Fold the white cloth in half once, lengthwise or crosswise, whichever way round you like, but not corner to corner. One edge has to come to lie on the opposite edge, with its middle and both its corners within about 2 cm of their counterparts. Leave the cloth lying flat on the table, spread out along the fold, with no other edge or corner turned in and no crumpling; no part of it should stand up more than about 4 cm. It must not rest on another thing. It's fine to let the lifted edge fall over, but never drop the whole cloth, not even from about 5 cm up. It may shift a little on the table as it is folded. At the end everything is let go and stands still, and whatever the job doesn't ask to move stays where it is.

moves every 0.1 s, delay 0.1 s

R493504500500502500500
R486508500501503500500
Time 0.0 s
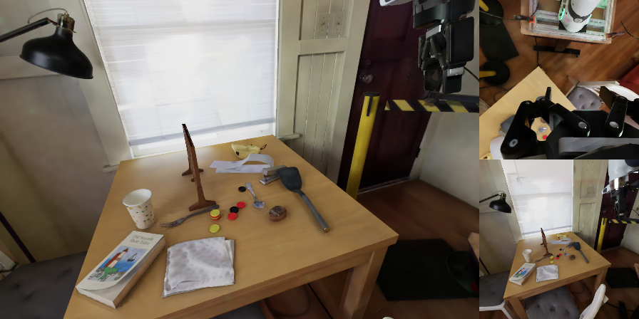C528 R590528354516597479462487408087e670464293

R472516501502507500494
R460523500503510501494
R446532499503513501489
R437538499503515501494
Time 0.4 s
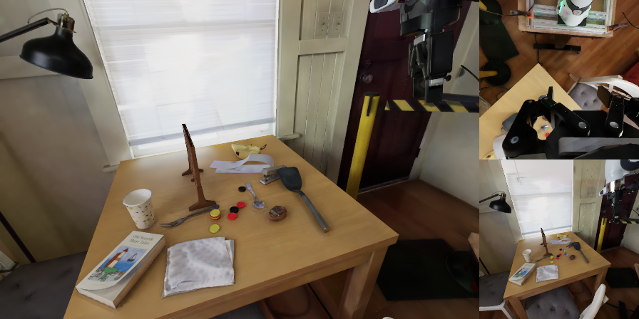C528 R583532355514597481457489410081e666463294

R432542499503517501489
R430544500504518500495
R430544500504518500490
R429542501504518501495
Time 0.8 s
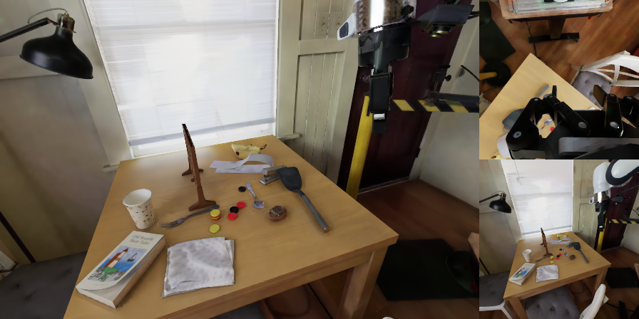C528 R565545355511598483444492417069e655462299

R428541502503518501488
R429541502503518501493
R429542503503518501488
R429544503503518501495
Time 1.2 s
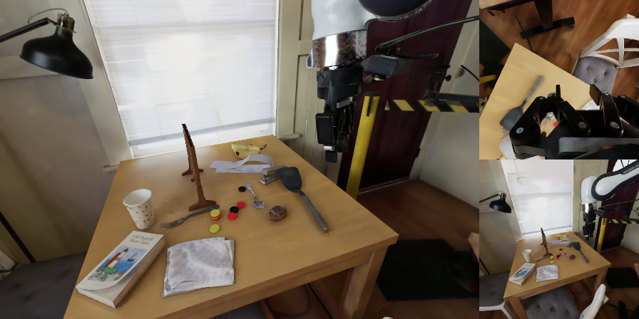C528 R546559356507599487432495427057e641463305

R429546502503518501490
R430547502503519501495
R431549502504519501488
R431550503504518501493
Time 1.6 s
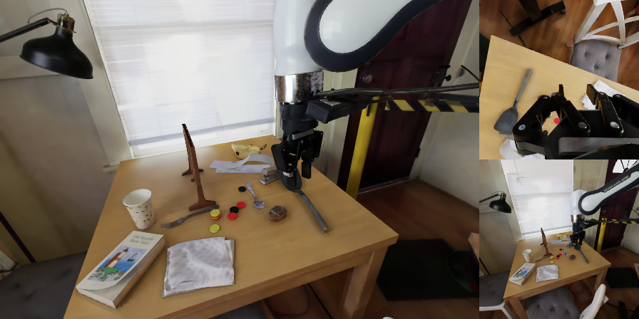C528 R527573356504599490420497440047e626468311

R433552504504518501490
R434554505504518501500
R436556505505518500500
R438558506505518500500
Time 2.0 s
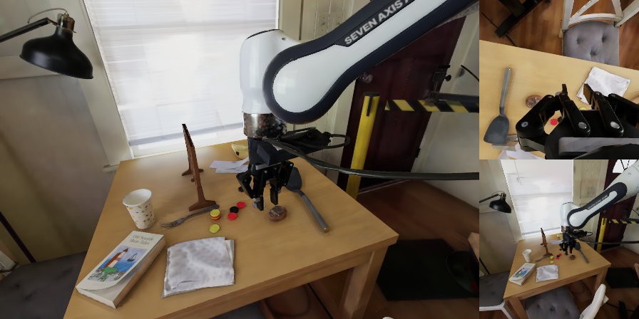C528 R510589356502600492411498455036e610477316

R443554507506516500500
R448551508506515500500
R457542509505512500500
R464535509505511500500
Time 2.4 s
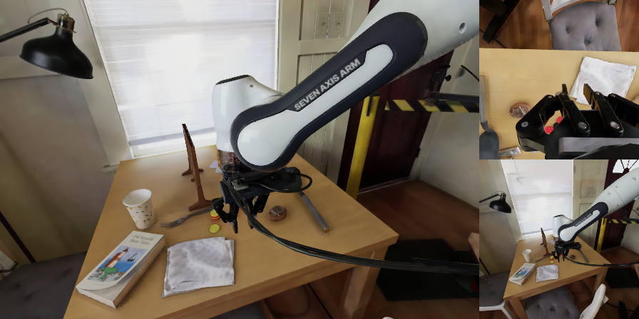C528 R497604356501600495405499467036e598488318

R472525509504508500500
R478517508504506500500
R485509506504504500500
R490504505503503500500
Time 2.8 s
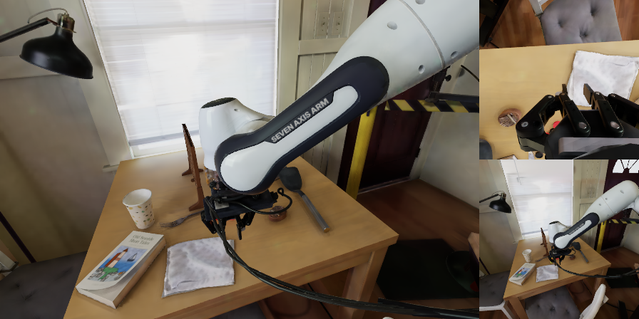C528 R488614357500600497403500475036e590497319

R493501504503502500500
R495499504503502500500
R497500504503502500500
R497500503
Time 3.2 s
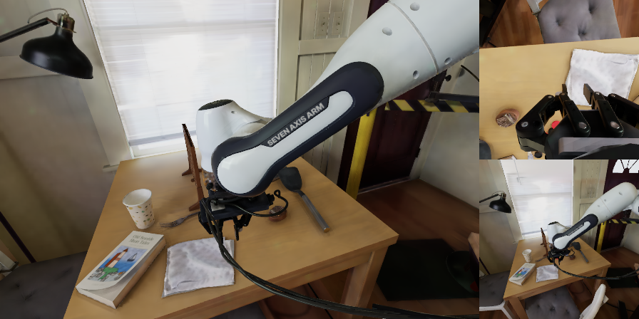C528 R487614357500600498403499476036e589499319

R498501502
R498501501
R499501501
hold
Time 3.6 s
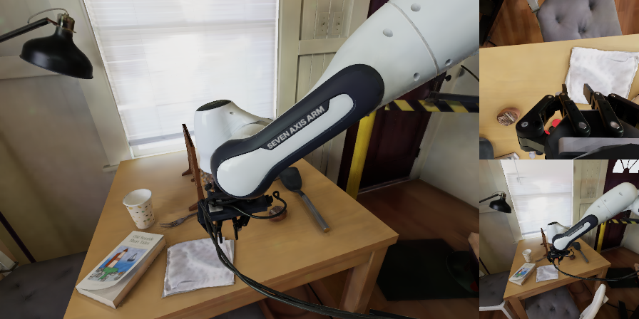C528 R486614357500600500402500478036e588499318

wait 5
R499509500
R498519500
R497529500
R496533500
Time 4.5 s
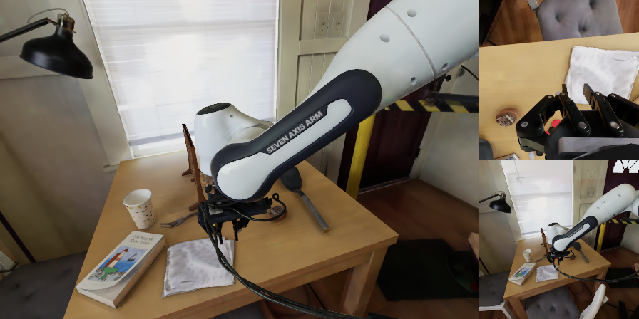C528 R486617358500600501402500478036e588501318

R496531499499501500500
R496521499
R495515499
R496512499
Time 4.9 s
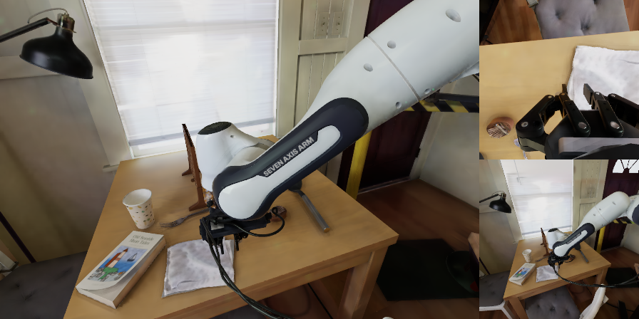C528 R486626358501600501402501478036e585505319

R496511498
R497510498
R497510498
R497510498
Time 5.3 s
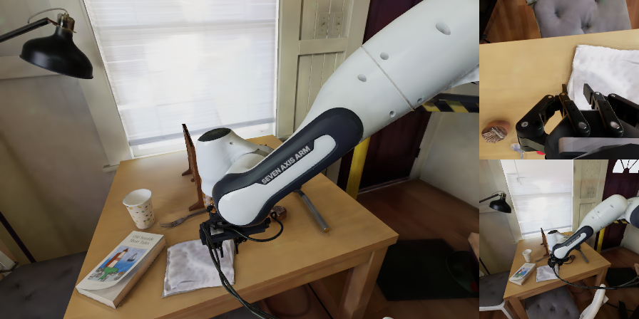C528 R486629358501600501402501478036e584508319

R498509498
R498508498
R498507498
R498505498
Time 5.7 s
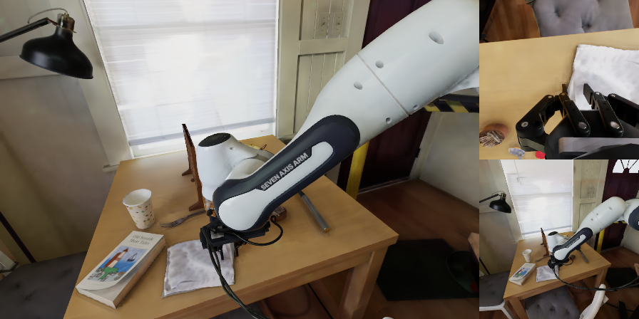C528 R486631358501600501402501478036e583509319

R498503498
R498501497
R498501497
R499501497
R499501497
R499501498
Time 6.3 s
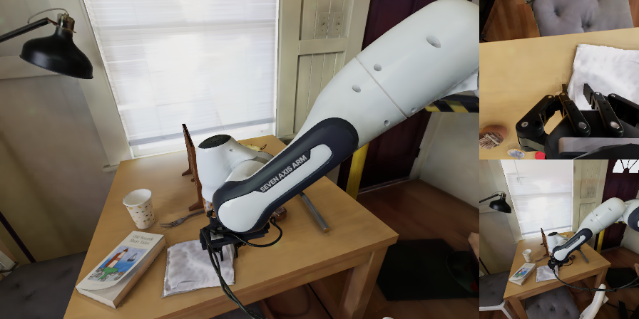C528 R485632358501600501402501479036e583510320

R499501498
hold
hold
R501501500500500500464
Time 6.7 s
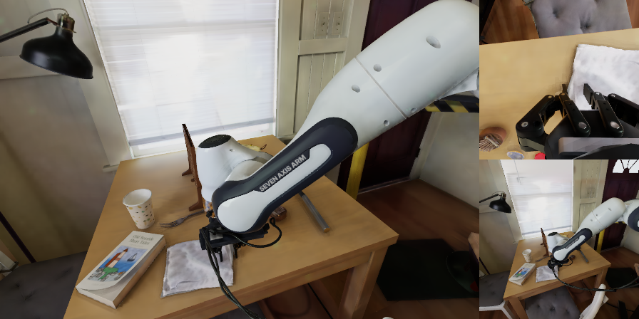C528 R485632358500600500402500479036e583510320

R501500500500500500464
R501501500500500500467
R503501501500500499477
R503502500500500499486
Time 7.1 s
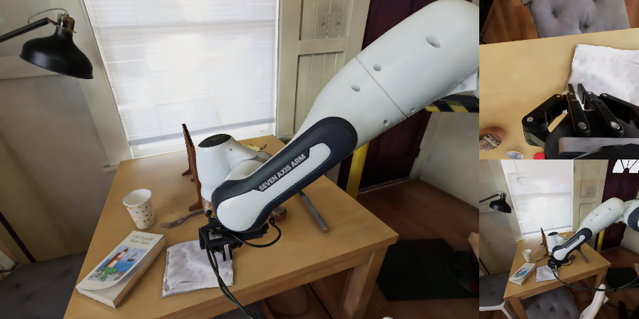C528 R484632358500600500402500479011e583510320

R503501500500500499492
R502501500500500499492
R502501500500500499492
R502500500
R502500500
R502500500
R502500500
R502500500
R502500500
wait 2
R501490500
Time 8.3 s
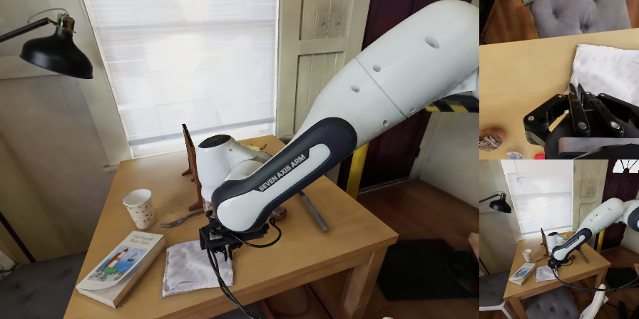C528 R485632358500600500402500479009e583510320

R501480500
R502463501
R503446501
R502432501
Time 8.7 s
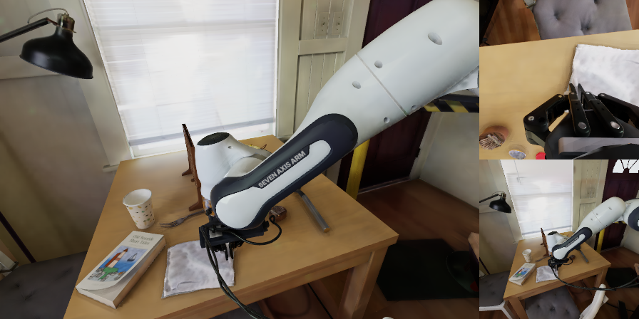C528 R485630358502600499402501480009e584508320

R503426501
R499429499
R495435497
R484449496501501501492
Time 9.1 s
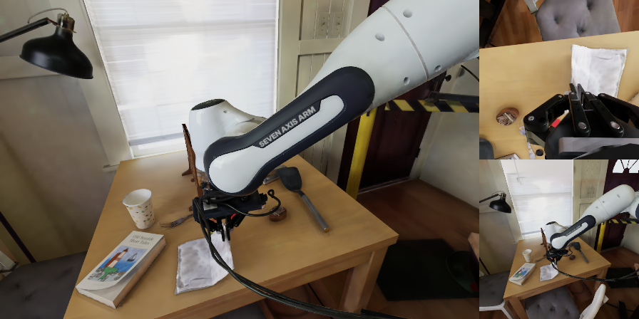C528 R485612358501600498402501480009e587501319

R473461495
R462480494502503504492
R453496494501504507492
R450515494500504510492
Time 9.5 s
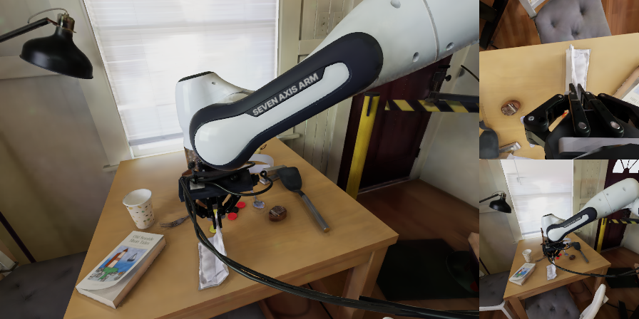C528 R479601356500600498402500481009e587501318

R450527494499504513492
R450532496499504516492
R453532497499504517492
R456526498499504517492
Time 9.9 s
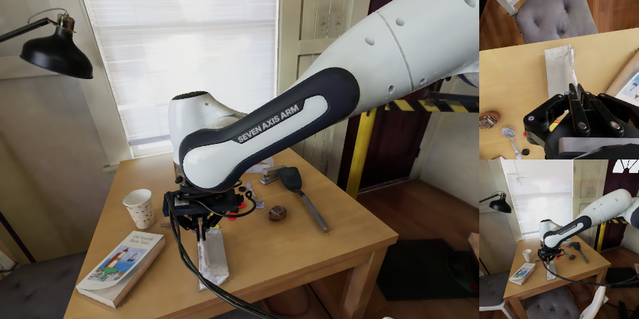C528 R468610354491600497402491484009e583509318

R458520498499504516492
R459514498498504516492
R459511499498504516492
R461510499498503516492
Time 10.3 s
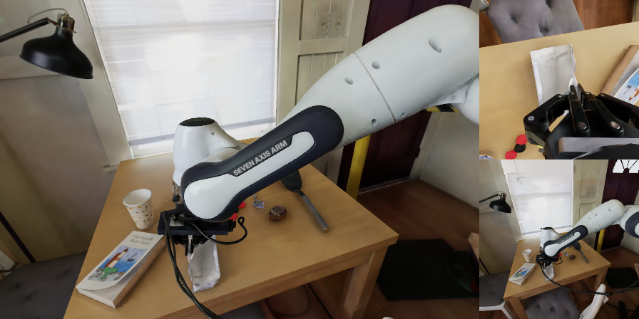C528 R459620352479598496403478487009e580516319

R462510500499503515492
R471504501500502512492
R478498502500501509492
R483492502500500507492
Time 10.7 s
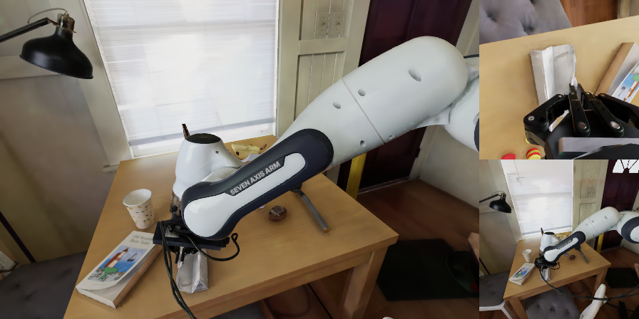C528 R453626351470595496405469490009e578522320

R486488503500500505492
R487488503500500505492
R488489503500500505492
R491492502500500504492
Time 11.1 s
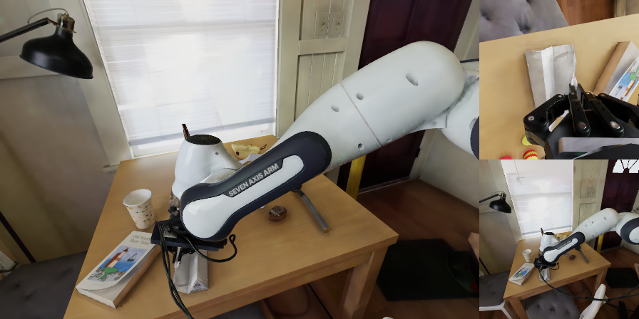C528 R451625352467594496406467491009e578523320

R495496501
R497499500
hold
hold
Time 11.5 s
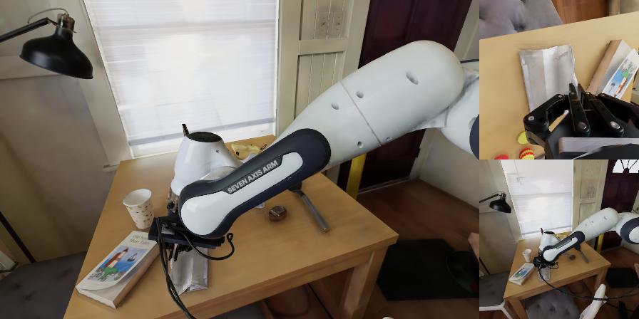C528 R449623352465593496407464491009e578523320

hold
hold
R501500500500499500528
R501500500500499500528
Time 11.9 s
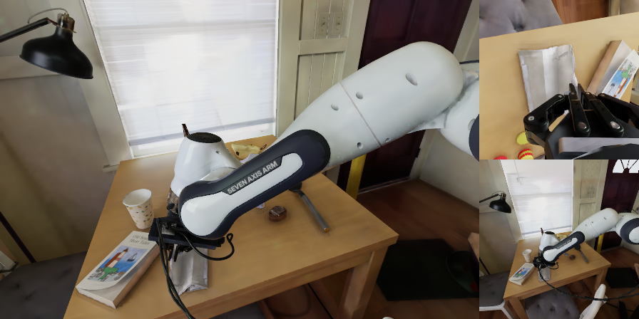C528 R449623352464593496407464491009e578523320

R501500500500500500526
R501500500500500500517
R501500500500500500508
hold
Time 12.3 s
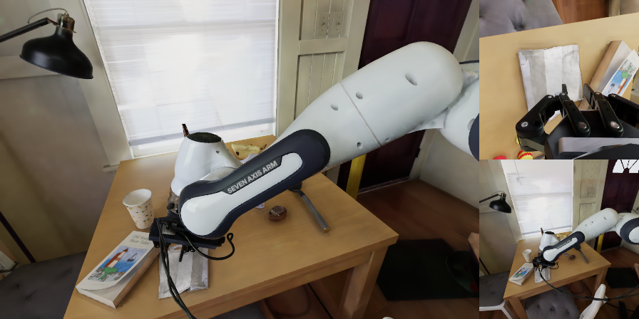C528 R449623352464593496407464490036e578523320

hold
hold
hold
hold
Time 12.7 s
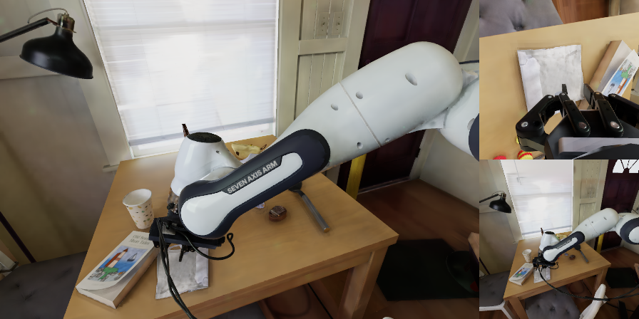C528 R449623352464593496407464490036e578523320

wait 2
R502492500
R503485500
R507474500
R512463501
R519458501
R526457500
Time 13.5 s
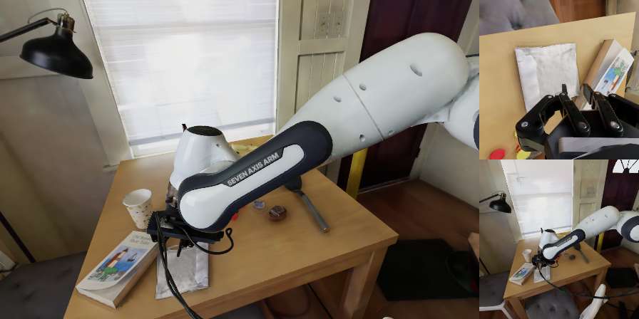C528 R448618353462593497408462490036e579520320

R532461500499500497500
R535465499499500497500
R530476498499500497500
R524485496499500497500
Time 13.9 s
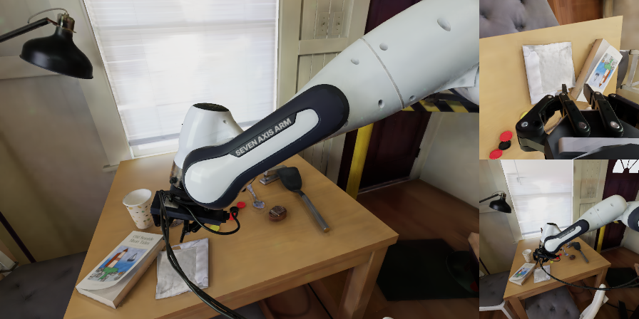C528 R452607354462592497408462490036e583510320

R518493496
R513496496
R510497497
R508496497
